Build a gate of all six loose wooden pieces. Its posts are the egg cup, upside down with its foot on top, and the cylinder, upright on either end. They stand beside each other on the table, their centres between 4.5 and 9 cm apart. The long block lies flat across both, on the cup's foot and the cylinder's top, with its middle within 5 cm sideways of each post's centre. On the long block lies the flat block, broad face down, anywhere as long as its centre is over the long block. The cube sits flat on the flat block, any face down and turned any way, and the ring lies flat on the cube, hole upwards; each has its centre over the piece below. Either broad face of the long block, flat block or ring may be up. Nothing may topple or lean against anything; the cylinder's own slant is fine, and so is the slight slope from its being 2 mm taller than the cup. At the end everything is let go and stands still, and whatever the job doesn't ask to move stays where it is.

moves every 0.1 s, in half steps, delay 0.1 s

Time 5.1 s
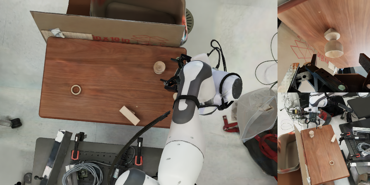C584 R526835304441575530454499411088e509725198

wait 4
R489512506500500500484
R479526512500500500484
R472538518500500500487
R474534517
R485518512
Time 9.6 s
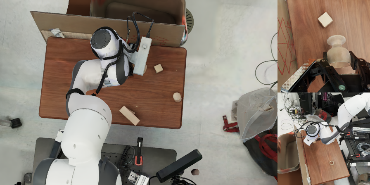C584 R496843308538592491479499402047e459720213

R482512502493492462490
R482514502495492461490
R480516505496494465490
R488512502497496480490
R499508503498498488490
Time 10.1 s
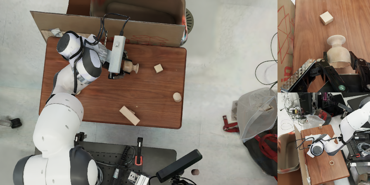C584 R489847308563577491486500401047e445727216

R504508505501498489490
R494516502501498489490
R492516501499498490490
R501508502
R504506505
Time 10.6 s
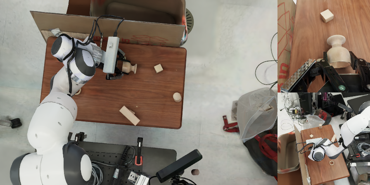C584 R489850308568572491487500401047e442732218

R501512502
R501512502
R501506502
hold
R501500502502500499524
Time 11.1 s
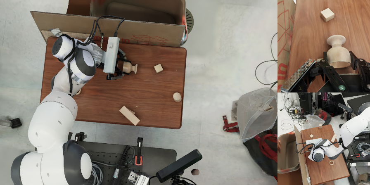C584 R489852308568572491487500401047e442733219

R500502500500500500524
R500502500500500500524
R500500500500500500517
R501500502500500500508
hold
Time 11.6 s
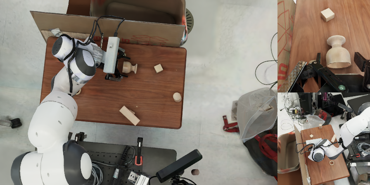C584 R489852308568572491487500401072e442732218

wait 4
R499500498501500508500
R497500499503500516500
R499500498504500530500
R499500496504500537500
R497502497506500540500
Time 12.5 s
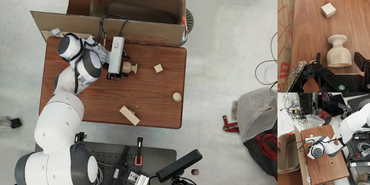C584 R489852309554584493487500401071e449728217

R495502498506500540500
R492504496504500541500
R495502498504500541500
R495502498506500540500
R493500498506500540500
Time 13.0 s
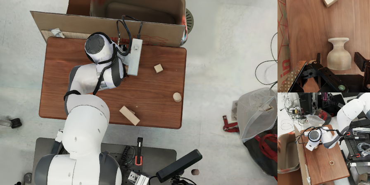C584 R489853309521598497486500401071e465722214

R493500498506500540500
R491500499506500540500
R493500498506498540500
R493500498506498540500
R494500500506500540500
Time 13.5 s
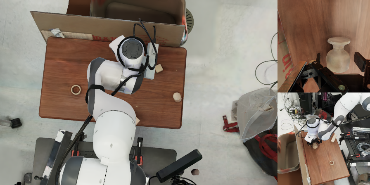C584 R488853309482598502487499401071e483722211

R492500503506500540500
R492500503506500540500
R492500503506500540500
R494500502506500540500
R494498502506500540500
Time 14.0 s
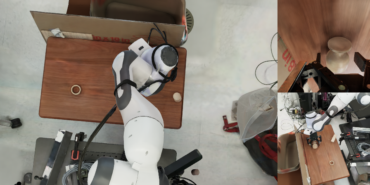C584 R487853309451587506486499401071e496728209

R494498502507500538500
R494498502506500536500
R494500502503500528500
R495500504503500520500
R495500504501500510500
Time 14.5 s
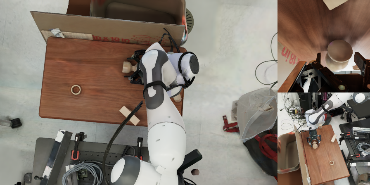C584 R486852309428569509486499401071e507738207

R494500502
hold
hold
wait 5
R500500500499500498460
R497498499499500498460
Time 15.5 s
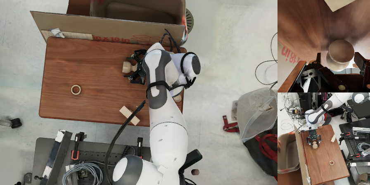C584 R485852309428568509487499401063e507739207

R499498498500500500460
R499498498500500500460
R502492499500500500460
R500486500500500500460
R499476498500500500460
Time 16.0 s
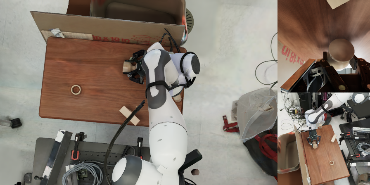C584 R486851309428569509486499401048e507738207

R499472498
R499482498
R499494498
hold
hold
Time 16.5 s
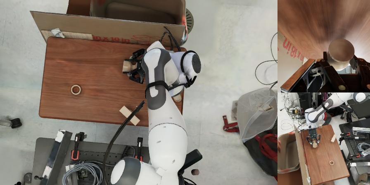C584 R485848309428569509487499401048e507736206

hold
hold
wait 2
R507494491499500492490
R518486483499500484490
R529472467497500472490
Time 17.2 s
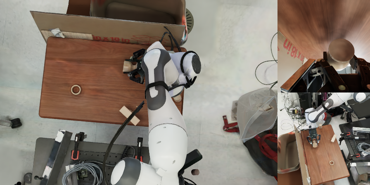C584 R487847308431572510486500401048e505732205

R535468460494500464490
R537470455493500460490
R536472456493500460490
R539474455494500460490
R542474456494500460490
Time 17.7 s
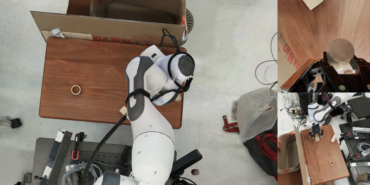C584 R497838298460591505487500401048e495714199

R540476457495500461490
R541478458493500462490
R542480456494502460490
R543478458494502460490
R540480457494500460490
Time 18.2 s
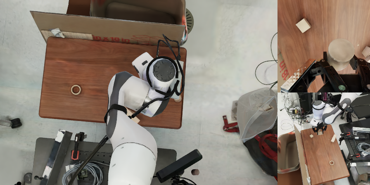C584 R509832286497600500487500401048e483702191

R543482458494500460490
R543486458496502459490
R542486456497502461490
R544490457495500461490
R545492459494500460490
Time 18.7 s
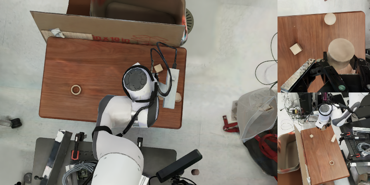C584 R519829276529596496487500401048e476697187

R541500460496500459490
R541502460496500459490
R543512460497502461490
R544520462497502461490
R536540469496500465490
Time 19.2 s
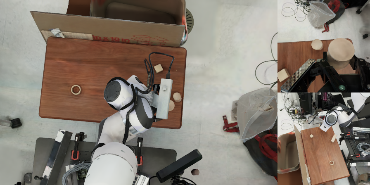C584 R530833264562578492487500401048e472698190

R531550472498500469490
R524554483499500479490
R516548492500500487490
R513532500501500491490
R510524503502500493490
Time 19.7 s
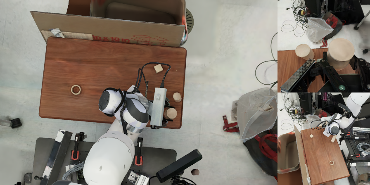C584 R534845260573568490487500401048e471705199

R504524501
R505522502
R505518502
R505512502
R505506502
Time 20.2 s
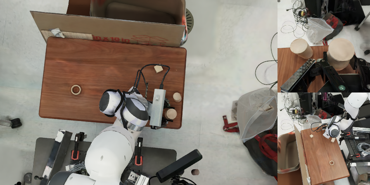C584 R535850259573567490487500401048e472708203

R505506502
R503508503
R503514503
R504510505
R503502503
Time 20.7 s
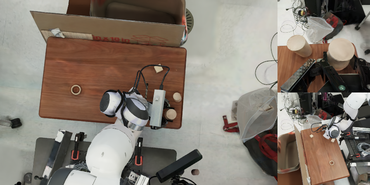C584 R535853260573567490487500401048e472710205

R503498503
R503498501499500498516
R503498501499500498516
R503498501501500497516
R503496503502500499510
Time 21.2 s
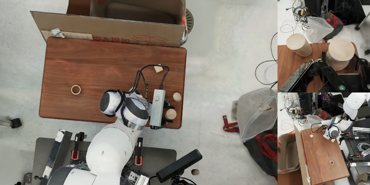C584 R535853260574567490487500401063e472710205

R503496501
hold
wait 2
R496476499
R494454500
R487422500
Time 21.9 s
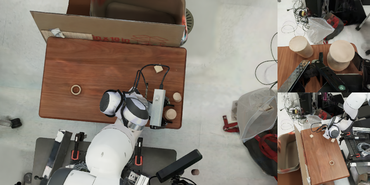C584 R534847260574567491488501401064e471706200

R482412498
R469432496500510513490
R457458492502518523490
R449478494503522528493
R446482496506522530500
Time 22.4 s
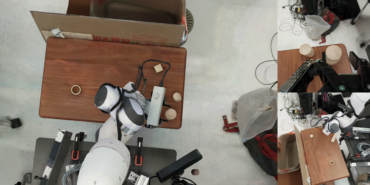C584 R526833260563576486477501403053e470697190

R443486494507522532500
R446488496509522531500
R444492496510522530500
R441494495510522530500
R443494494512522530500
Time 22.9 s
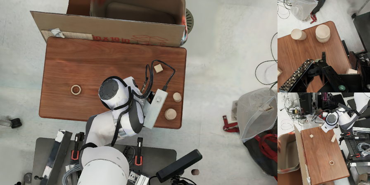C584 R511830259536592483457501410053e470693182

R444496496514522529500
R444500496516522528500
R446504496515520526500
R467502497510512516500
R474504498508510512500
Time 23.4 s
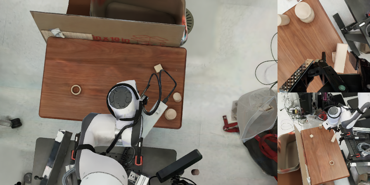C584 R498830258513599491441500419053e470690176

R473506501508512512500
R470510500509510514500
R478506497508508510500
R489502499506504504500
R493504498503502503500
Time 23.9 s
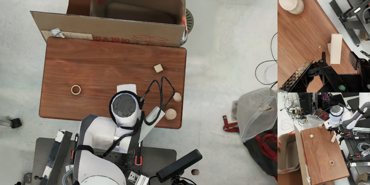C584 R492832258504600497435500424053e469690175

R492510501503504503500
R492514501504504505500
R492516501504502505500
R492514501501504504500
R494508502
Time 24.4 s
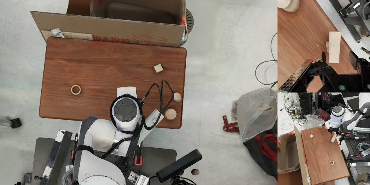C584 R491834258501600499432500426053e469690175

R496502501
hold
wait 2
R501518502
R501536502
R501554502
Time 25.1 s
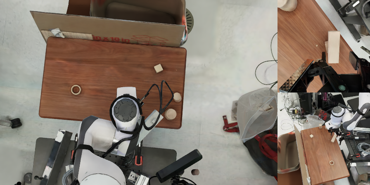C584 R490838258500600499432499427053e470691177

R503550503
R503528503
R503520503
R501520502
R501518502502498499460
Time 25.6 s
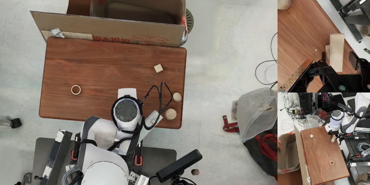C584 R490847258500600499432500427052e472694184

R501510502502498499460
R502500499500500500460
R501498497500500500460
R502490499500500500469
R499482498500500500471
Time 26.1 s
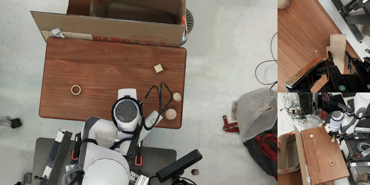C584 R490847259501600500432500426029e472695184

R499472498498500501471
R499468498498500501471
R500482500
R500496500
R499506498
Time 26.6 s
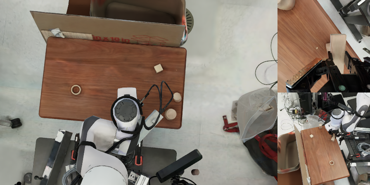C584 R490842258501600499432500426029e471693181

hold
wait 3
R510498503500508500490
R521494505501516502490
R540488512501526502490
R551486512500534500490
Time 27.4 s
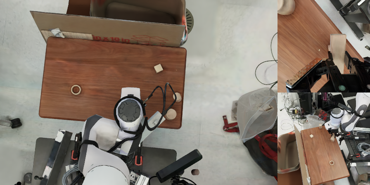C584 R494841259499600500424500435029e472693181

R553486513500538500490
R551486512500538500490
R551488514500538500490
R553488513500538500490
R553490513500538500490
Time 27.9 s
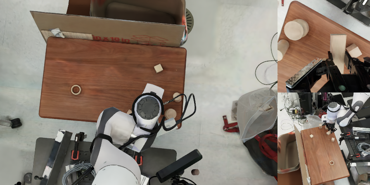C584 R509837263500600502406500467029e475694182

R553488513500538500490
R551488514498536501490
R551490514499536503490
R553494513501538502490
R553496513500538500490
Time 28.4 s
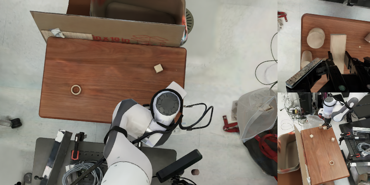C584 R524835267500600503400499506029e478696185

R549498513499534498490
R541500513500530500490
R530502509500522500490
R521508505500516500490
R517510505500512500490
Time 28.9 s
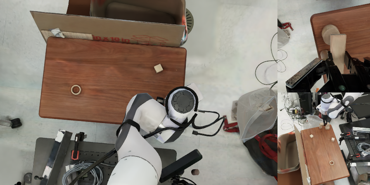C584 R533835269500600503404500527029e481699188

R514512504500510500490
R512510504500508500490
R505510502
R503512501
R503514501
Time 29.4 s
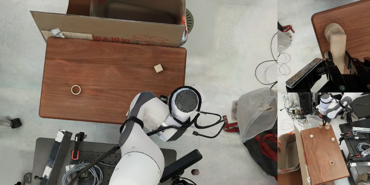C584 R535839269500600503405499532029e482701191

R501510502
R501504502
hold
R501500502500500500517
R501500502500500500517
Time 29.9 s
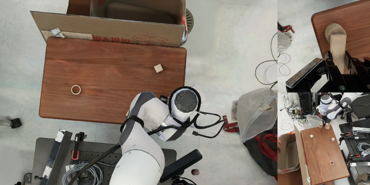C584 R535840269500600503405499532029e482702192

R501500502500500500517
R500500500500500500510
hold
hold
hold
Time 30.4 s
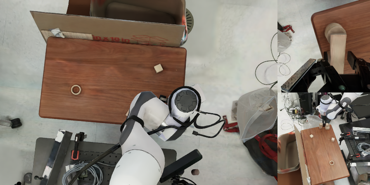C584 R535840270501600503405499532046e482701191

R498480501
R499462503
R490456520498486501507
R483468538496476499507
R477488557497470499505
R479498562497468499500
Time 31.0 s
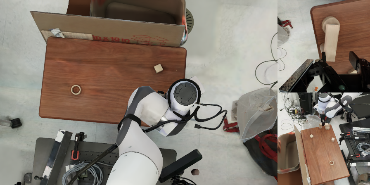C584 R531832279500600503401500513053e481702192

R480502560498468501500
R480502560497468499500
R479506560497468499500
R479508560497466499500
R480514560498466501500
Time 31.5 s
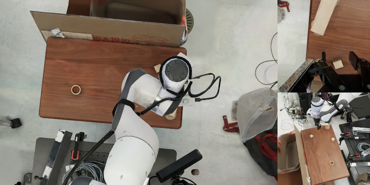C584 R525834293500600502401500485053e482708199

R483514555497470499500
R490510533497484499500
R493508528497486499500
R493510523497484499500
R489514529497486499500
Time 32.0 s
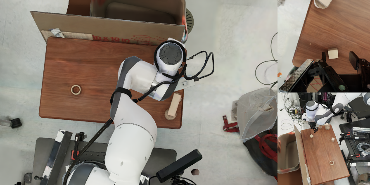C584 R521838304499600500407500464053e483715206

R493514523499488498500
R498504513500494500500
R500504506500496500500
R499508504
R496514508499496498500
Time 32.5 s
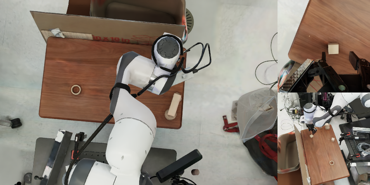C584 R521840307499600500409499460053e483718208

R497512510499496498500
R499512509499496498500
R501510508500496500500
R501506504
hold
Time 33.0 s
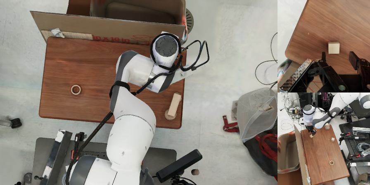C584 R520843308499600500410499457053e484721210

hold
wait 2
R500514500
R500532500
R503552501
R503552503
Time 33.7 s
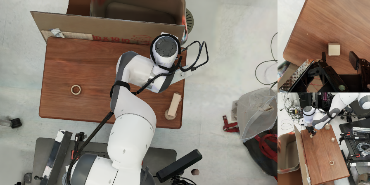C584 R520849308500600500410499457053e484723211

R503530503
R501516502
R501516502
R500516500499498498460
R501510502499498498460
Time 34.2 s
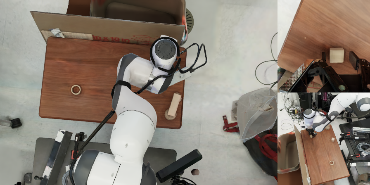C584 R520855308500600500410500456050e485726214

R501498502500500500460
R501498502500502500460
R499492498498500501470
R499484498498500501471
R500470500500500500471
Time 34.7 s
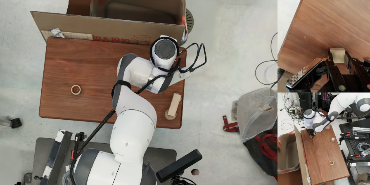C584 R520854309500600499410499456028e485726214

R500466500500500500471
R499482496
hold
R500506500
hold
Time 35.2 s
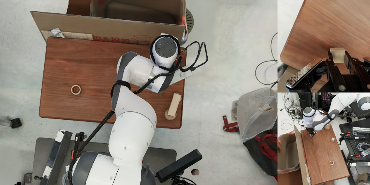C584 R520850308500600499410499456028e484724212

hold
hold
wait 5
R503480490500506500490
R507462478500512500490
R511450458500520500490
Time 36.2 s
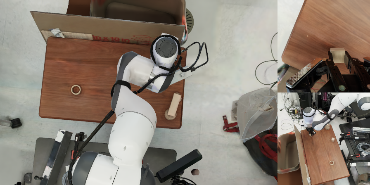C584 R521846307500600500408500460028e484722210

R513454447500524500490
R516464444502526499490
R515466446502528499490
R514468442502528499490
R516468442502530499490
